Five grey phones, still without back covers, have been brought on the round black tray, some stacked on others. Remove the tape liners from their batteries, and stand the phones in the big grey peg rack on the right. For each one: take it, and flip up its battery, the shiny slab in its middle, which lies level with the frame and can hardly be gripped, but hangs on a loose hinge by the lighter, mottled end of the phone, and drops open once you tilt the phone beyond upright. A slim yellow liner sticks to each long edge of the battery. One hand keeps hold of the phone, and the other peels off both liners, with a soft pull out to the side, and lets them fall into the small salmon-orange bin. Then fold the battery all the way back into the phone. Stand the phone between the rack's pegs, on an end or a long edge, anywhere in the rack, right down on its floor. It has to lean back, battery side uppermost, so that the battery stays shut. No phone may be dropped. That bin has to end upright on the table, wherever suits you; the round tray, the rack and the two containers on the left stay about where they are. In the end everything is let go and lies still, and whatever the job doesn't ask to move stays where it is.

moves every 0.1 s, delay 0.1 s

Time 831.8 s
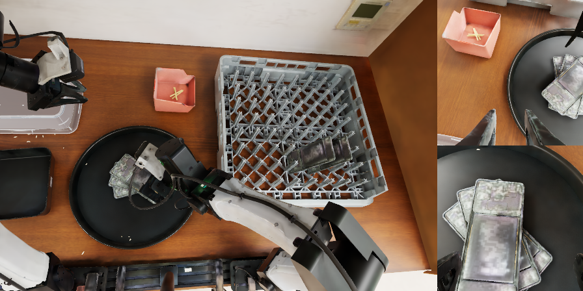C565 R480669303444574536548494587092 L445631333563575522528505404024

R487514496498505506500
R489514496498504505500
R491512496498503504500
R492510497498502503500
R493509497499502503500
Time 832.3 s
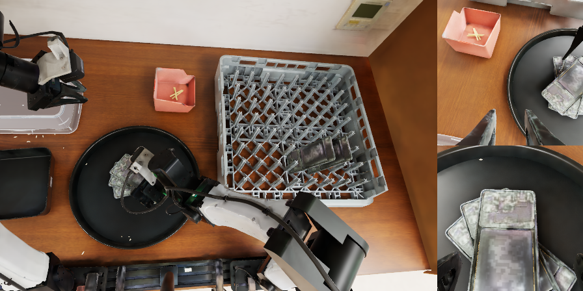C565 R475673302440570539553497585092 L445631333563575522528505404024

R493508497499502503500
R493509496499501502500
R494508497498501502500
R496506498
R497504498
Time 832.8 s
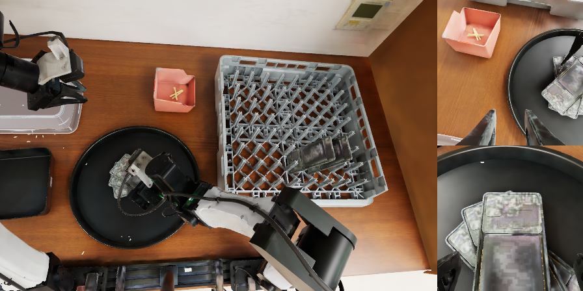C565 R473676302438567541554499584092 L445631333563575522528505404024

R497502498
R497501498
R497501498
R497501498
R497501498
R498500499
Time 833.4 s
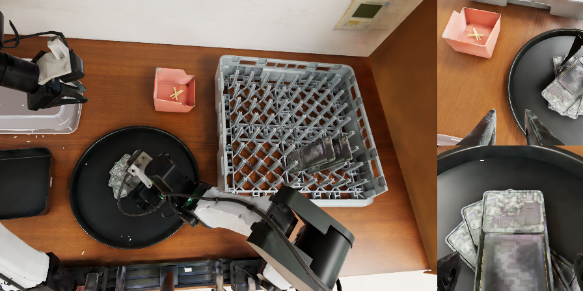C565 R473677301439568540555500584092 L445631333563575522528505404024

hold
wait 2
R498504501
R498508502500498500500
R499511501
R500510501
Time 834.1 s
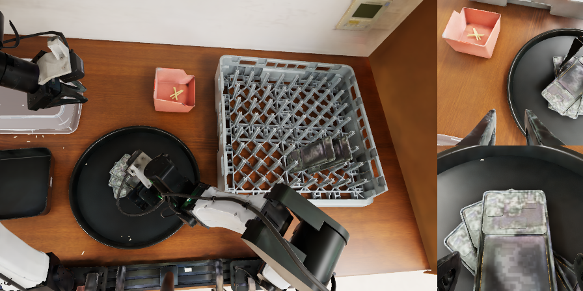C565 R472678302438568540555500584092 L445631333563575522528505404024

R500508501
R501509501
R501510500499498498500
R502509499
R501505500
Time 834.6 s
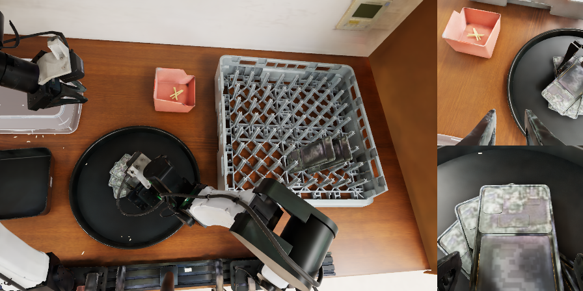C565 R471682302438568540555500584092 L445631333563575522528505404024

hold
hold
hold
hold
hold
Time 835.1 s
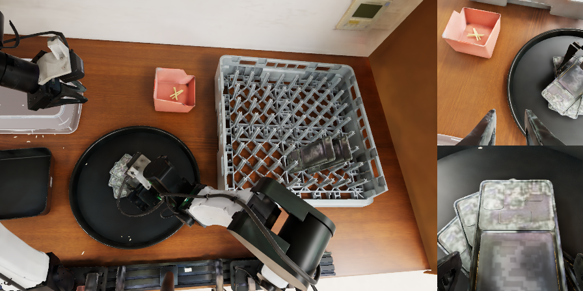C565 R471683302439569539554500584092 L445631333563575522528505404024

hold
hold
hold
hold
hold
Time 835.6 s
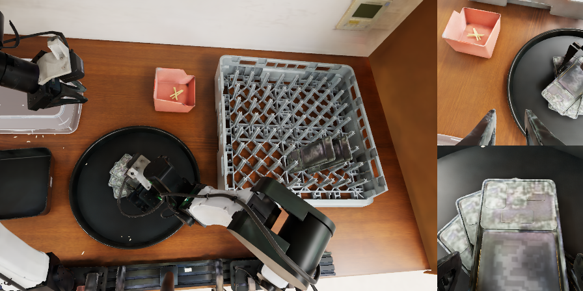C565 R471683301438569538553500585092 L445631333563575522528505404024

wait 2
R499498501
R499496501
R499497501
R499496501
R499497501
R499497500
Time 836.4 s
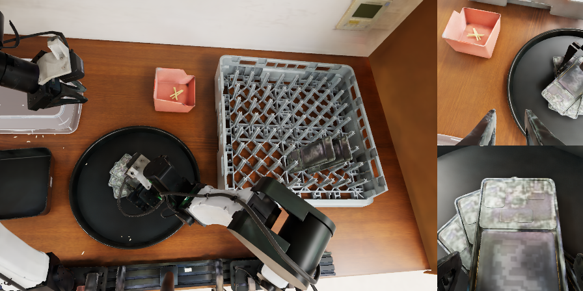C565 R471683301439569538553500585092 L445631333563575522528505404024

R499496501
R499497501
R499497501
R499497501
R499497500
R499497501
R499497501
R499497500
R500497500
R500498500
R500498500
R500498500
R500498500
R500498500
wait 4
R500501500500500501462
R500500500500500501462
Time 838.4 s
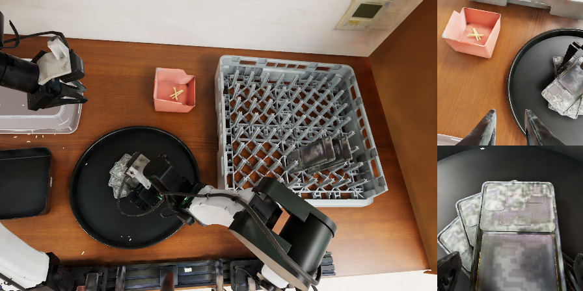C565 R471682302438569538553500585082 L445631333563575522528505404024

R501501500500500500482
R501501499500500500482
R501501499500500500482
R502490500502500502490
R504478500504500503490
R510467505509501506490
R515461510513501508490
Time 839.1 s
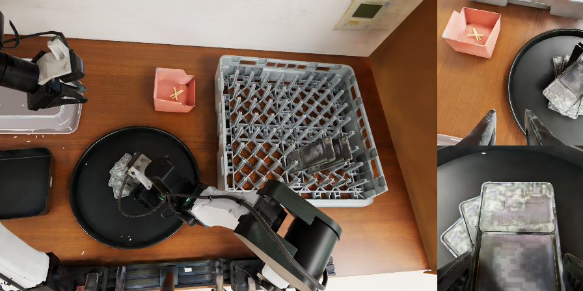C565 R472679302437566540553500585073 L445631333563575522528505404024

R524466514516502507490
R529471515518502506490
R523480512515501503490
R523481511515500503490
R525478512517500504490
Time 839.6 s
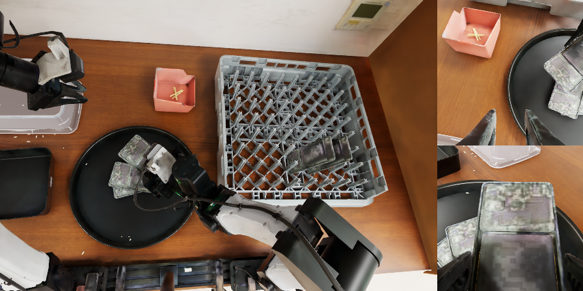C565 R480665308431547555557490581073 L445631333563575522528505404024

R522481510515500503490
R521480509515499503490
R522478509517499505490
R520481508514499504490
R520481507514499503490
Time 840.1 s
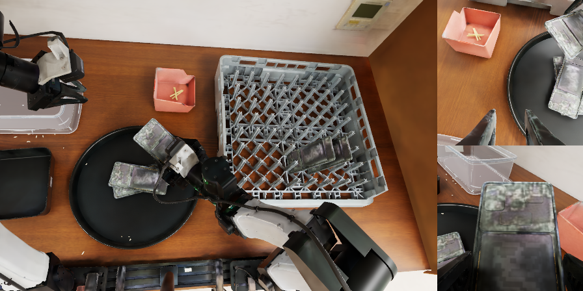C565 R490654314430526566562479575073 L445631333563575522528505404024

R522479508516498504490
R518481507514498503490
R519484507514498503490
R520485507515498503490
R517491507511499502490
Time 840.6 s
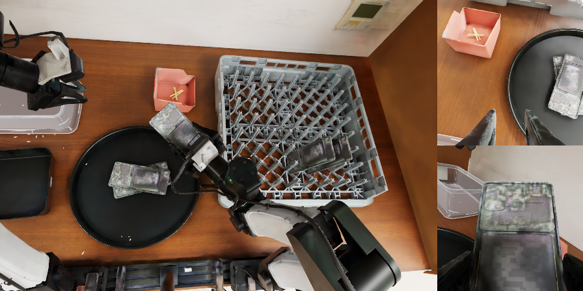C565 R500642320430502571567469567073 L445631333563575522528505404025

R507506502519499481490
R499511497532500463490
R498509497545502450490
R499510498552503443490
R499510499555504440490
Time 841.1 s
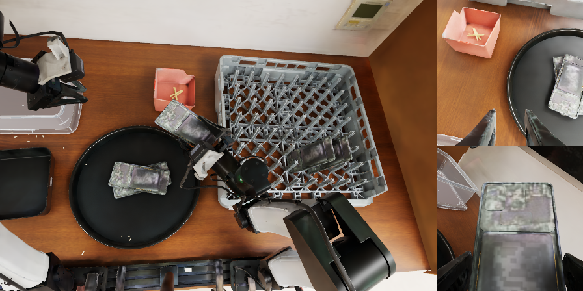C565 R503639321430494571553430548073 L445631333563575522528505404025

R499510500556505438490
R500509500557505438490
R500509500558505437490
R504509502539511452490
R507509504520517468490
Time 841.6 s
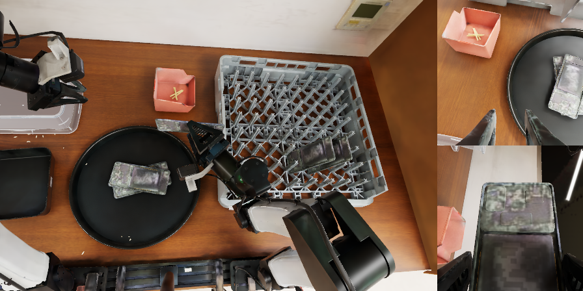C565 R503639321429494570490402482073 L445631333563575522528505404025

R512508507506521481490
R515501508501524488490
R515500509497520491490 L514505497499503501500
R512502509493515493490 L527510494498506502500
R509498509493511495490 L534513490497507503500
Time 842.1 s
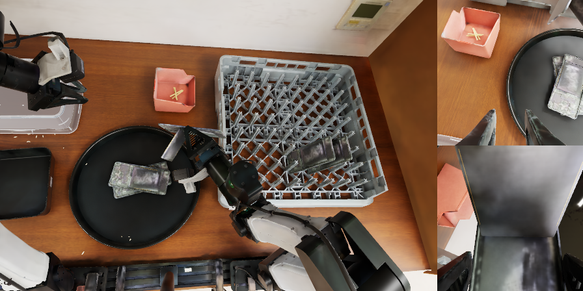C565 R505645321443510582461409484073 L446632332563575521527504404025

R504491509493507498490 L539513489498508505500
R500488509492504499490 L538512489499507506500
R498488508491503500490 L535509488499507506500
R497488508491503500490 L535507487499507506500
R497488508490502500490 L536506488500507506500
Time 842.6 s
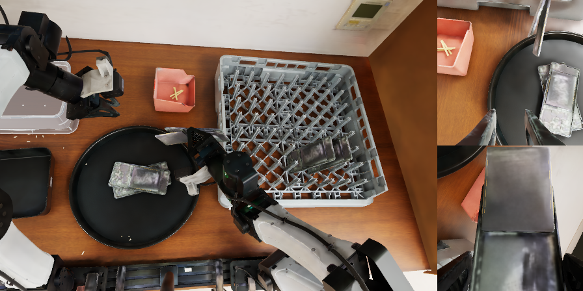C565 R508650322450531581451413504073 L463639329562578508513500401025

R497488508491502500490 L535507489501507506500
R496489508489502500490 L534511489500506506500
R496490508488502500490 L530514491500505506500
R496488508491501501490 L523513493499504505500
R495489509491501501490 L517516495499502504500
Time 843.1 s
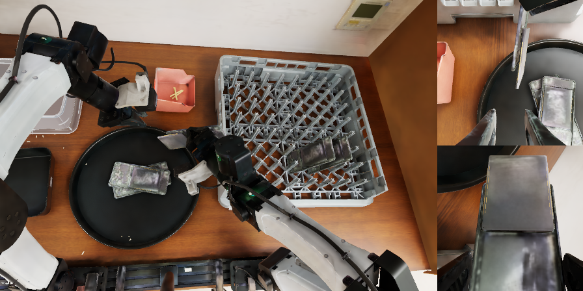C565 R508652322455551574445419523073 L478643326559581502501501400025

R494494507490500500490 L512519497499501504500
R494497507489500500490 L510521496498500504500
R494497507492500501490 L507516497498500503500
R494495507496500502490 L505514498499500503500
R494494506 L504513499
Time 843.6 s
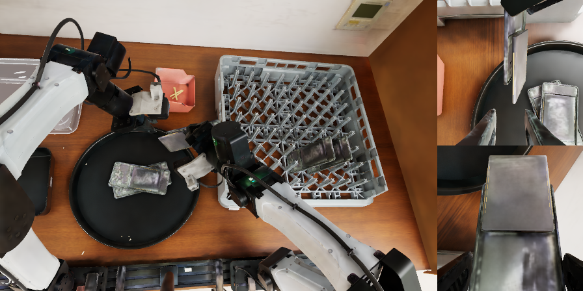C565 R508652322458562567443425533073 L482649325557582500499500400025

R495496505 L504514498
R496497505 L503514498
R496497505 L503513498
R497497504 L503513498
R498497502 L503511498
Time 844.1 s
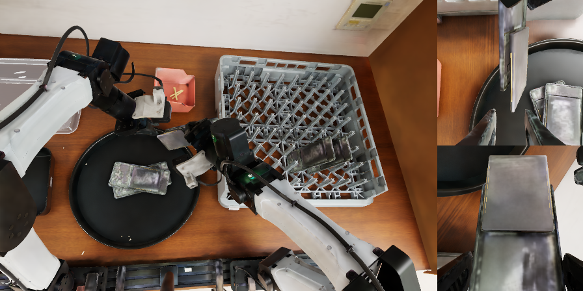C565 R507651323457562566444424534073 L483653325557582500499501400025

L502508497
L502506498
L502504498
L502504499
L502504498
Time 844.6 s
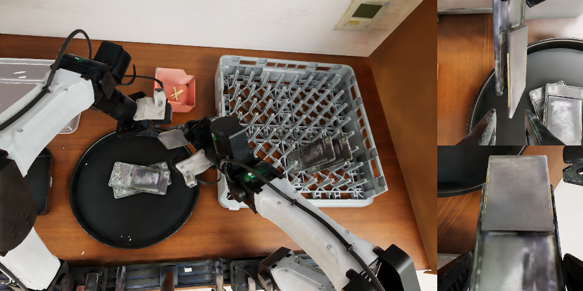C565 R507651324457562566445424534073 L483654325556583500499500400025

L501503499
L500503499
hold
hold
hold
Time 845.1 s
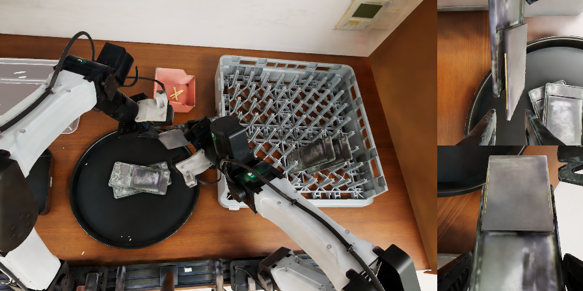C565 R507651324457562566445424534073 L484655324555583500499500400025

hold
L501501500
L502503500499500500500
L503504500
L503504500
L503503501499500500500
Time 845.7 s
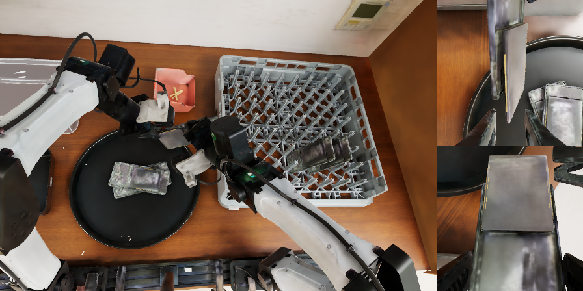C565 R507651324457562566444424534073 L484656324555584499499499400025

L502503500
L502503500
L502502501
L502501500
hold
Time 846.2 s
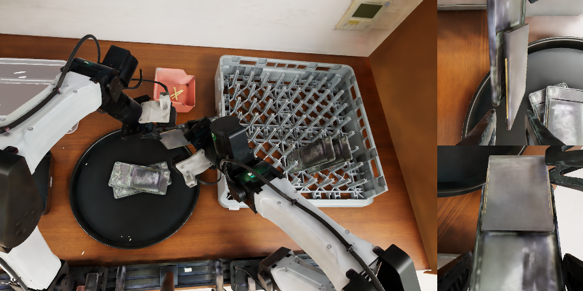C565 R507651324457562566444424534073 L485657324555584498499499400025

hold
hold
hold
L500500500499500500475
L500500500499500500475
L500500501499500500493
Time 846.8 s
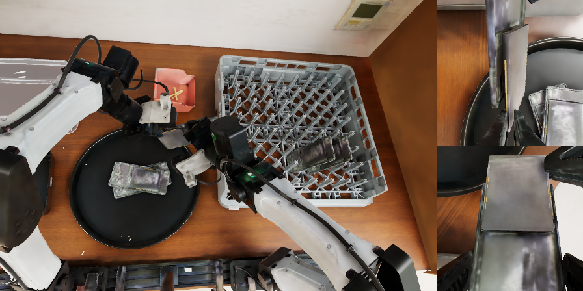C565 R507651323457562566444424534073 L485658324555584498499498400004

hold
L500498501
L500498502
L500498502
L500498502
L500497502
L500497502
L500497502
L500498502
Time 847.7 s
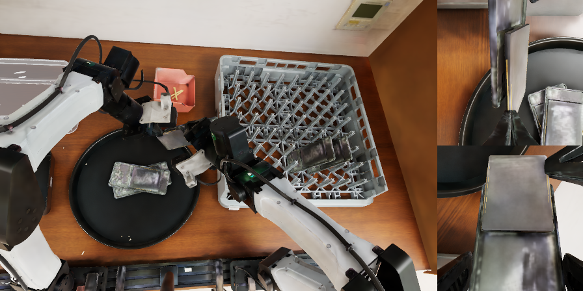C565 R507651323457562565444425535073 L486658324555584497499497400001

L501498502
L501498502
L501498501
L500498501
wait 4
L499497501502501503499
L498495502502501505499
L496493503503502509499
R501503498 L495493503504503512499
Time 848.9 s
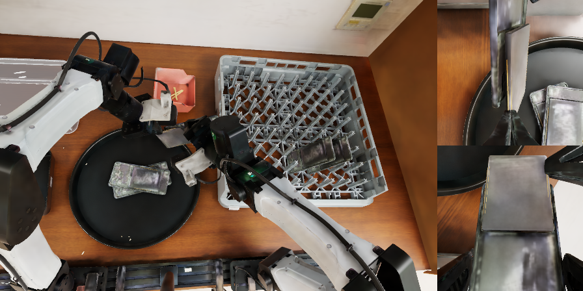C565 R507650324456561566445423534073 L485656325553585498500498400001

R501506498 L493493504505504515499
R502508498499499497490 L492493505506505516499
R502509497498499496490 L490491507507505517499
R503510497498499496490 L489489508508506517499
R503511497498499496490 L487486510508506518499
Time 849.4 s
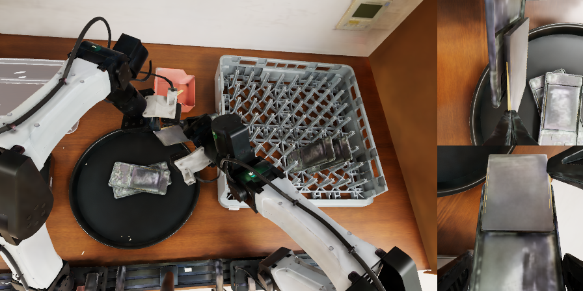C565 R506648324454559567447422533073 L484653326539592497496498400001

R504511497498500497490 L485483511508505516499
R503508499 L485482512508504515499
L485489509505504515500
R499498501 L489498506503503512500
R499498501 L492503504502502508500
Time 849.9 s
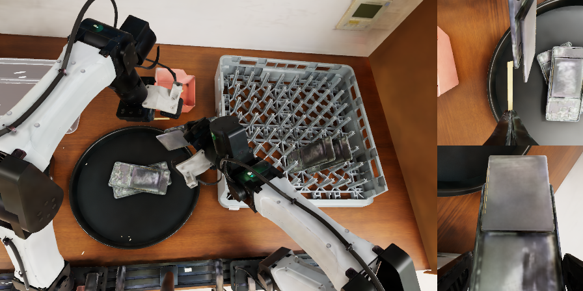C565 R507651323457563565442425533073 L480645329523597502489505401001

R499498501 L494505501501501506500
R499498500 L496504500500500504499
L497504499500500503500
L498504499
L498504499
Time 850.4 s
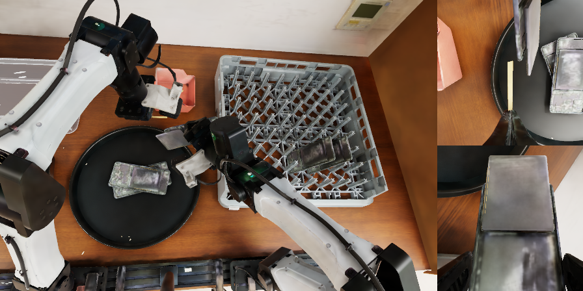C565 R507651323457562565444425534073 L478645330519598504488506401001

L499503499
L499503499
L500503498
L500502498
L500502498
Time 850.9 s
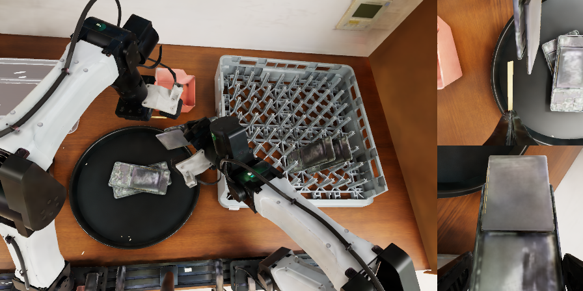C565 R507651323457562565444424534073 L478645330517598504488506401001

L499502498
L499502498
L499502498
L499502498
hold
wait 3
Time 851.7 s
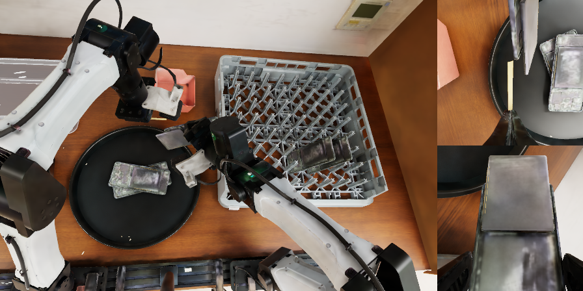C565 R507651323456562565444424534073 L478646329517599503488505401001

hold
L504505513499495494500
L507511525498489488500
L511517534497485483500
L511517539496482480500
L512512540496481479500
L515508541497481478500
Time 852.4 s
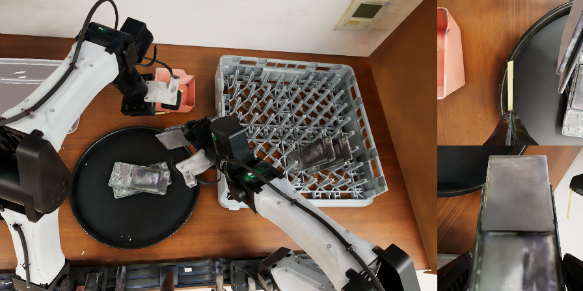C565 R507651323456562566444424534073 L479654338529596503502502400001

L516507541497481477500
L516508540497481477500
L515508540496481477500
L514508540495481477500
L510502528496486482500
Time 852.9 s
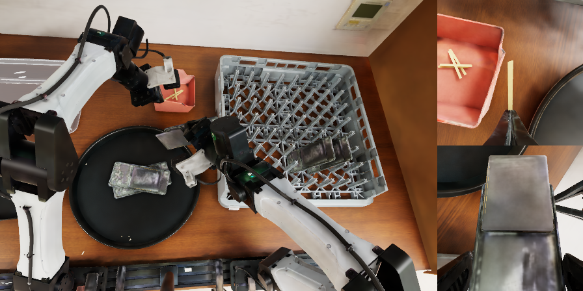C565 R507651323456562566444424534073 L484662354550586511525498403001

L509500525496487483500
L509498526498488484500
L508503525497489485500
L504506516495492489500
L503505514495493490500
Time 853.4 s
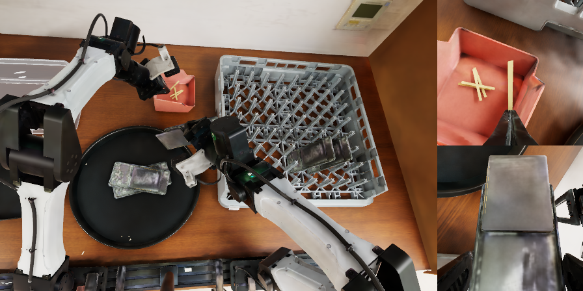C565 R507651323456562566444424534073 L487666364562577518539491408001

L503500516498493490500
L502499517499493491500
L501501514497494492500
L500504512496495493500
L501505513498495493500
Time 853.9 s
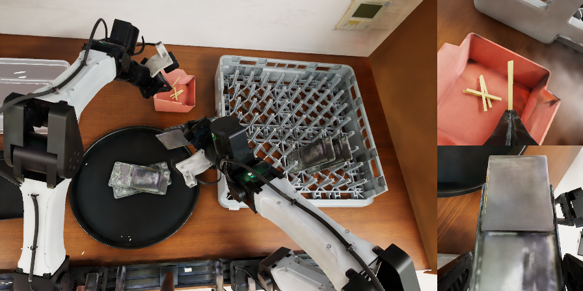C565 R507651323456562566444424534073 L489668367566572521545485412001

L501500516500495493500
L500497514500495493500
L499498509499496494500
L498500507498498496500
L498502504498499497500
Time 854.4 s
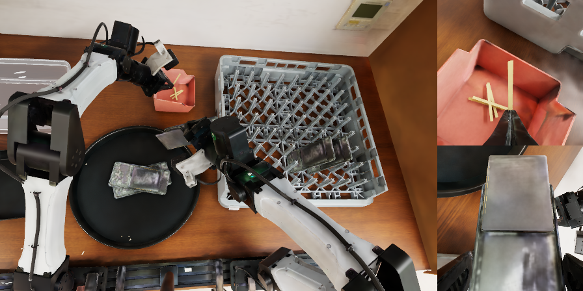C565 R507651323456562566444424534073 L490668371569568525548483414001

L498501504498499497500
L498498505
L498497505
L498497506
L499496505
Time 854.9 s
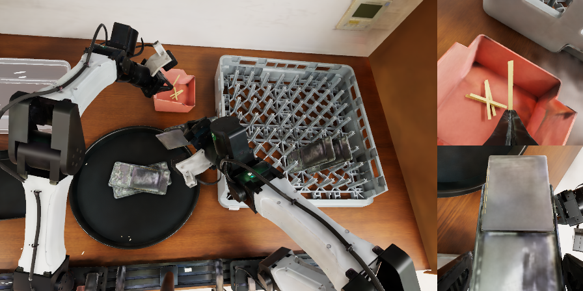C565 R507651323456562566444424534073 L489670371570568523548480415001

L500496504
L501496502
L501498501
hold
hold
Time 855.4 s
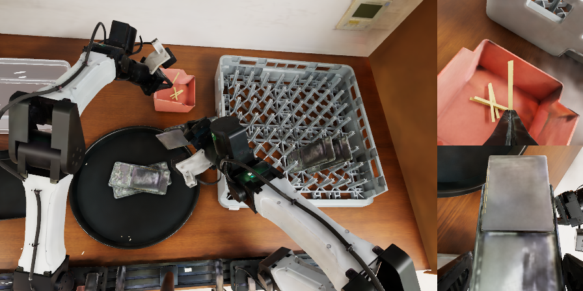C565 R507651323456562566444424534073 L489669372570567524548480415001

hold
R506498505501505505490 L500500500501500501525
R513495510501511511490 L500500500501500501525
R519494512501515515490 L499500500500500501515
R520494513500517517490
R519495512499517518490 L500485496497497495500
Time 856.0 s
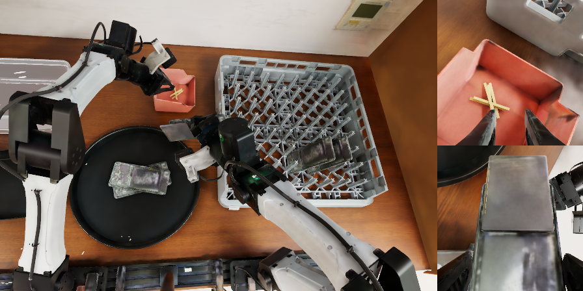C565 R510649327457554572455418535073 L489669372570567524548480415024

R518496512499516518490 L500470492493494490500
R514497508498513514490 L501468491493493490500
R514497508498513514490 L500456488492492487500
R516495510500514515490 L501443487492491485500
R515496510500513513490 L501447487493492486500
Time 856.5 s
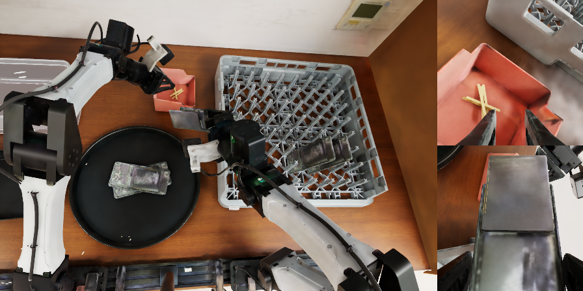C565 R516646331460545580478411540073 L489664371574563524552468421024

R516497510499513514490 L501444486492492485500
R517497511499514515490 L501446483489491484500
R515499509499513513490 L500455484490492486500
R516501510498514514490 L500452484489492485500
R518502511498515515490 L500449482488491484500
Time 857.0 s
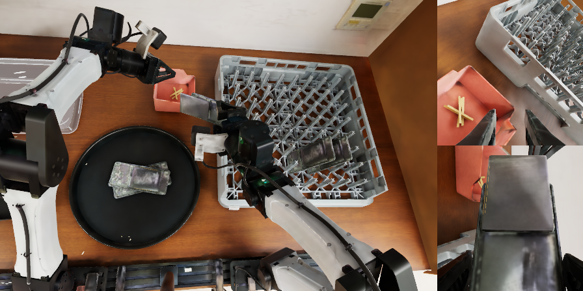C565 R521643335466536587499408538073 L490648368581552528554453431024

R517502511498513513490 L500456483490493487500
R512507507490516529490 L504459478489492485500
R507510503483520547490 L508463473488490483500
R504510502479524562490 L515475463483489482500
R503509503477527570490 L522483456481489481500
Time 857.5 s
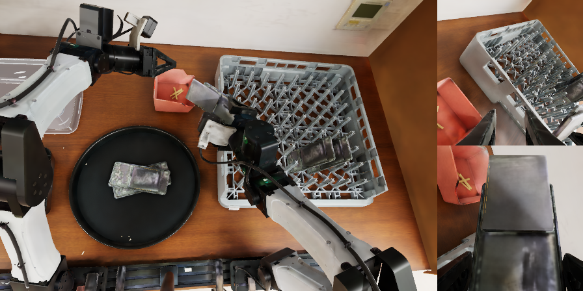C565 R524641337471532590536416542073 L491635365586538535552438441024

R503509503482521553490 L520491464483493486500
R503509503482521554490 L522499465481493487500
R503508502483520553490 L519500470485491488500
R503508502484519548490 L515500472486491490500
R502508502488513533490 L517498478487492492500
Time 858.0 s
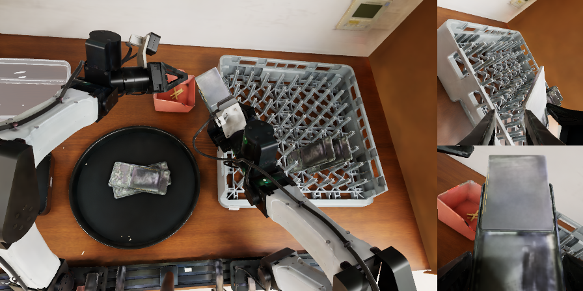C565 R524641337471533590587470539073 L500634353589526538542421456024

R502508502492509519490 L516496487490492493500
R502508502495505510490 L514496491493493494500
R502508503496504505490 L511497495495494497500
R502508502497503502490 L507498499496495499500
R502508502497502501490 L506498502498496500500
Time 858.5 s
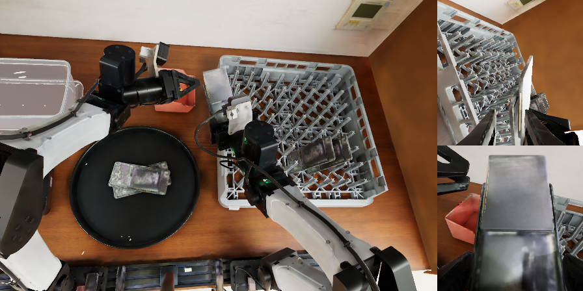C565 R525642337472533590594492533073 L507634350589522540537414466024

R502506502 L506497503499497500500
R501503502 L508497505
R501501501 L509496507
L508498507
L506499505
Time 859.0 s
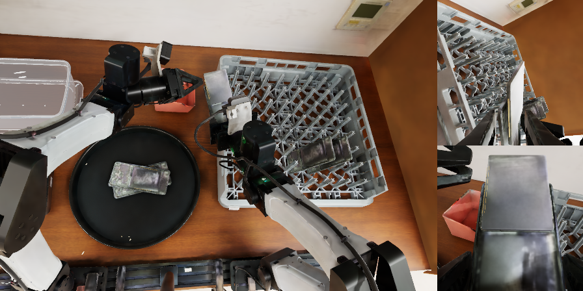C565 R525644338472535590595494532073 L509633351588522542537413467024

L504499503
L504498502
R500498501 L504497502
R500498501 L504497501
R500498501 L503498501
